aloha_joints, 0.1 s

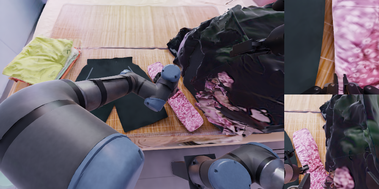R joints -72 -53 -112 -77 82 16, 373 -361 427, 49 1 -87, 0 -100 -1, 87. L joints -127 -117 -107 -36 85 -62, 404 -186 28, 8 -16 -98, 41 -89 18, 10. Camera 77 7 754, 45 -5 -89, -7 -100 2
[-2.209, -2.048, -1.873, -0.628, 1.489, -1.080, 0.12, -1.253, -0.923, -1.962, -1.337, 1.432, 0.283, 1.00]

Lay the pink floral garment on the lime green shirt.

[-2.205, -2.036, -1.876, -0.638, 1.488, -1.076, 0.00, -1.253, -0.923, -1.962, -1.337, 1.432, 0.283, 1.00]
